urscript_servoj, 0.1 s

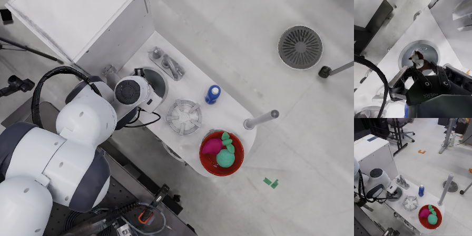R joints 16 86 4 -86 16 183 42, 561 187 32, 16 12 -98, 66 72 19, 52. Camera 505 -41 1289, 5 5 -100, 69 -72 0
servoj([0.2733, 1.4979, 0.0695, -1.4998, 0.2749, 3.1881, 0.7379])
rq_move(103)

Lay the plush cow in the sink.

servoj([0.2945, 1.6200, 0.0345, -1.3281, 0.2793, 3.1192, 0.7600])
rq_move(219)
